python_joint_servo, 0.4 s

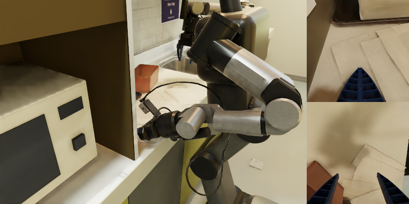R joints -41 -88 22 -120 -99 88 54, 310 -278 154, 3 12 -99, -98 18 -1, 71. L joints 59 20 0 -141 -157 -15 -83, 237 300 23, 87 0 -50, 0 -100 0, 0. Camera -229 878 554, 48 -74 -47, -84 -55 0
right.servo_j([-0.716, -1.535, 0.383, -2.098, -1.729, 1.540, 0.945])
right.gripper.move(0.071)
left.servo_j([1.022, 0.350, 0.001, -2.455, -2.732, -0.265, -1.456])
left.gripper.move(0.000)

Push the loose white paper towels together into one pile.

right.gripper.move(0.070)
left.servo_j([1.003, 0.347, -0.018, -2.412, -2.739, -0.237, -1.446])
